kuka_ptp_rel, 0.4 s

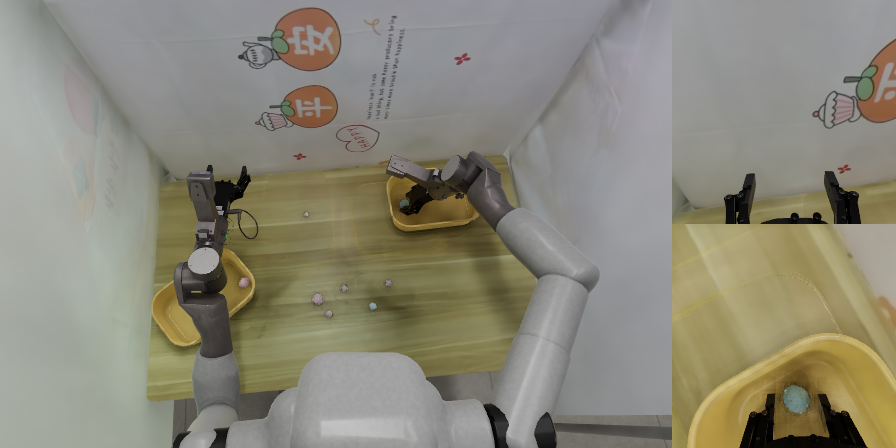R joints 82 35 -111 -55 54 24 44, 571 -205 31, 19 37 -91, 89 -46 0, 42. L joints -11 10 0 -117 -10 51 -3, 576 236 276, 97 -12 -23, -13 -99 0, 70. Camera 43 16 1201, 38 -2 -92, -8 -100 -2

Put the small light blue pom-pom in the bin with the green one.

R: PTP_REL {A1 0.77, A2 0.48, A3 0.09, A4 -0.93, A5 -0.13, A6 0.86, A7 0.46}
R: GRIP(32.0)
